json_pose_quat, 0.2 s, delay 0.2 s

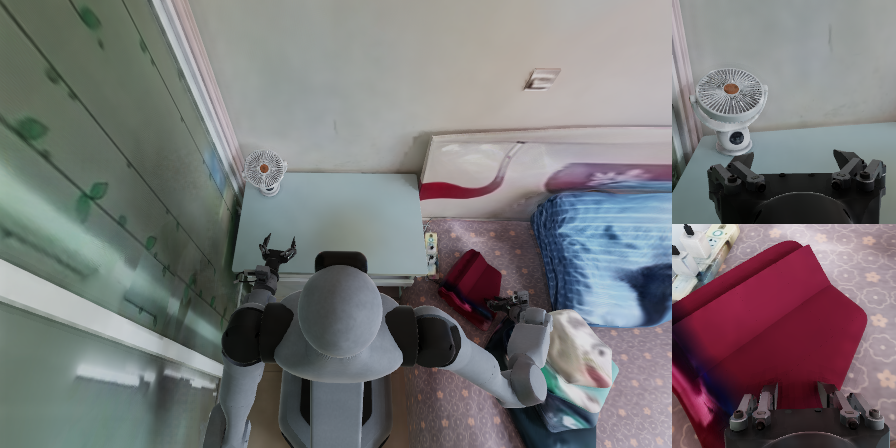R 291 -650 64, 54 11 -84, 19 -98 0, 45. L 420 213 366, 96 -13 -25, -13 -99 2, 90. Camera -171 6 1540, 48 1 -88, 2 -100 0
{"right": {"position": [0.291, -0.650, 0.064], "rotation": [0.028, -0.954, -0.091, -0.284], "gripper": 0.045}, "left": {"position": [0.420, 0.213, 0.366], "rotation": [0.048, 0.789, -0.046, 0.610], "gripper": 0.090}}

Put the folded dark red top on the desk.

{"right": {"position": [0.290, -0.650, 0.060], "rotation": [0.027, -0.954, -0.086, -0.285], "gripper": 0.000}}
